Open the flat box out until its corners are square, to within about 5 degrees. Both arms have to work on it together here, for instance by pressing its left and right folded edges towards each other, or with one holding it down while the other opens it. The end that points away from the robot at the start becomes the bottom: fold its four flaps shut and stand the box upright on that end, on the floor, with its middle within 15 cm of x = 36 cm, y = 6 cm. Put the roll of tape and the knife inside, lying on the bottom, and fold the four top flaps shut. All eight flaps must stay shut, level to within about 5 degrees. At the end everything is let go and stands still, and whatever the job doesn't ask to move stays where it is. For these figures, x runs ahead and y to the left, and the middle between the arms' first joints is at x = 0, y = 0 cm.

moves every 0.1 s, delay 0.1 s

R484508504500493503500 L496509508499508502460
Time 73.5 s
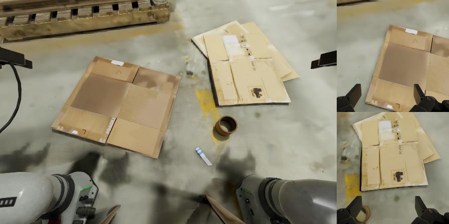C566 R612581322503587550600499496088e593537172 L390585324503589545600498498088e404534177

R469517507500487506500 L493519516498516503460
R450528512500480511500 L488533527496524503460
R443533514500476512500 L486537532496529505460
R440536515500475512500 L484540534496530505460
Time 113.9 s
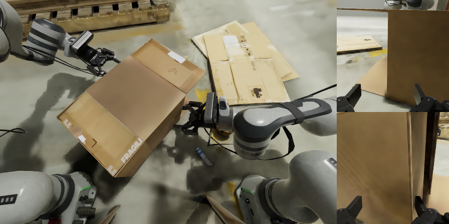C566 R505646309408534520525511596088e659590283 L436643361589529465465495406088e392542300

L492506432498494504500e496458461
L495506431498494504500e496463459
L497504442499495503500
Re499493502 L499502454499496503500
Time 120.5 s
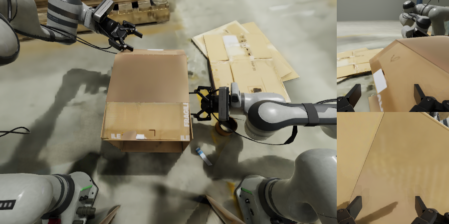C566 R519646325406530517501454589088e669585267 L468625385590526466465499406088e400546304

L501545477e495503502
L498525483
L495511491
L475500501501498500500
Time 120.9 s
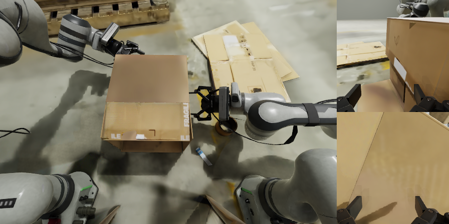C566 R519646325406530517501454589088e669585267 L468638378591526466465499406088e399547305

L457501503501496500500
L440503502500492499500
L440504501500489500500
L456506480497484504500
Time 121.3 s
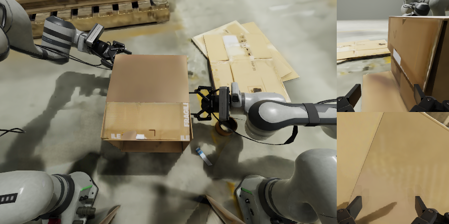C566 R519645325406530517501454589088e669585266 L446640380594526477476499403088e393543301

L470506459494481507500
L486506441494484508500
L491505439496489506500
L498506441498495503500
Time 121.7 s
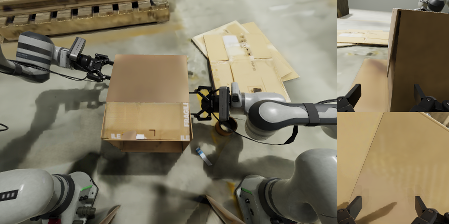C566 R519645325406530517501454589088e669585266 L437642359594533494498489401088e391529288

L503506440
L508504440
L509504440
L513503451
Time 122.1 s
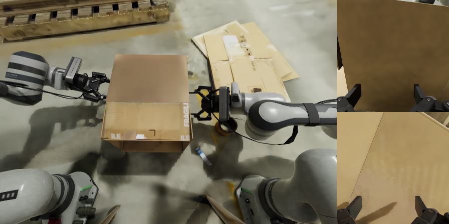C566 R519645325406530517501454589088e669585266 L440645334594533495499489401088e393520277

L516502464
L511501485
L503501496
L497500502
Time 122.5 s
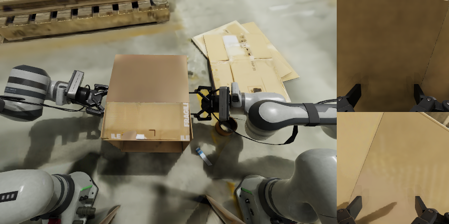C566 R519645325406530517501454589088e669585266 L444645325594534496499489401088e395517271

hold
hold
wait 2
R494500500 L505500499
R489500500 L511500499
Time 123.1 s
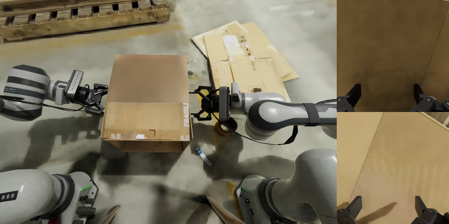C566 R519645324406530516501454589088e669585268 L444646325594534496499489401088e395517271

R488501501 L512500500
R492501502 L508500501
R497501502 L503499501
R497500501 L504499500
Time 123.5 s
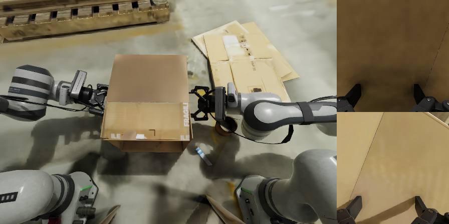C566 R515645325406530516501454589088e667586271 L447646325594534496499489401088e396517271

R496500501 L504499500
R496500501 L505499500
R496495501497500500500 L506494501497501500500
R496490502494500500500 L507488501494501500500
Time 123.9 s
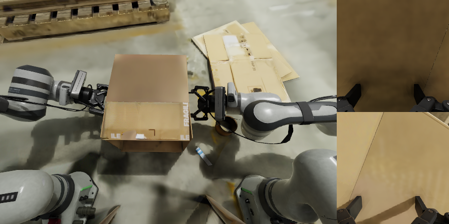C566 R515645325406530517501454589089e667585271 L447646325594534496500489401088e396516270

R500479493488499500500 L511477493488501500500
R504471483483499500500 L514471483483500500500
R508468472480499500500 L519470472480501499500
R509471468480499500500 L520473469479501499500
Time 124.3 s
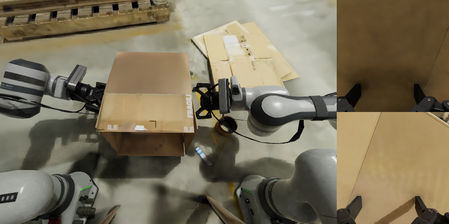C566 R518636320406533509501476597089e669576263 L450636320594533488500466406088e398513262

R508477471479499500500 L518478472479501500500
R507479475479499501500 L518479476479501500500
R504484489479499500500e504497482 L515483490479500500500
R502487499479499500500 L513487500479500499500
